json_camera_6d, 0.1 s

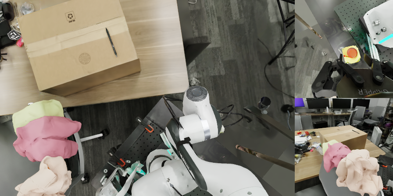R 208 152 991, 14 49 86, -95 32 -3, 66. Camera 1136, 0 -9 -100
{"arm": {"position": [0.208, 0.152, 0.991], "rotation": [0.296, 0.811, -0.505, -0.945, 0.324, -0.033], "gripper": 0.066}}

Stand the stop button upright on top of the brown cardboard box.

{"arm": {"position": [0.210, 0.168, 1.019], "rotation": [0.290, 0.808, -0.513, -0.948, 0.317, -0.035], "gripper": 0.060}}
